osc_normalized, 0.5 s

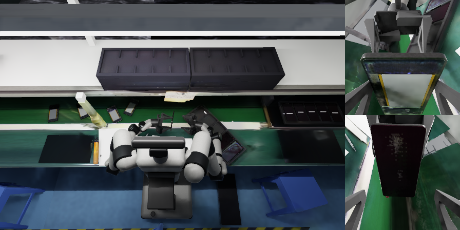R 333 -124 184, 30 94 -14, 57 -6 82, 89. L 325 -37 191, 10 -98 -20, -57 11 -81, 77. Camera -199 -39 1317, 46 -1 -89, -1 -100 1

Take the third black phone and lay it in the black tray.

[0.006, 0.027, -0.006, 0.000, 0.000, 0.000, -0.99, -0.002, -0.020, 0.019, -0.040, -0.007, -0.008, -0.43]
